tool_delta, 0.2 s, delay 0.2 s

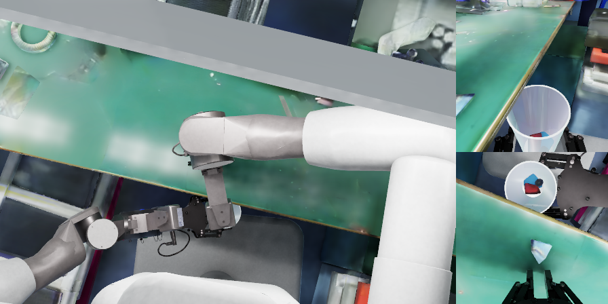R -35 1096 156, 0 100 4, -99 0 -15, 15. L -10 1182 49, 94 31 13, 14 0 -99, 56. Camera 1113, 0 99 15, 100 0 0

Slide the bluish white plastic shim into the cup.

R498502507500500500501 L496496490501500499487
